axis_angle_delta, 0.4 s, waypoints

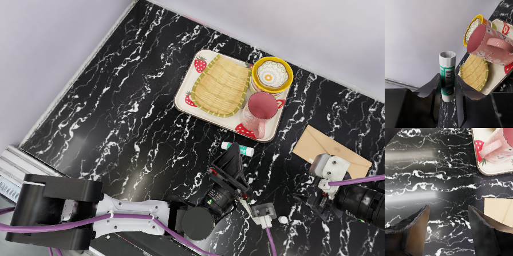R 312 -192 205, 10 75 -65, 99 -6 9, 55. L 310 -30 203, 98 -19 7, -2 -43 -90, 19. Camera 148 1 766, 28 15 -95, 47 -88 0

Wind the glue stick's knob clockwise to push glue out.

right position: 1.2 6.8 4.4; rotation: 0.55 -0.40 0.73 24.4; gripper: 5.5
left gripper: 0.0
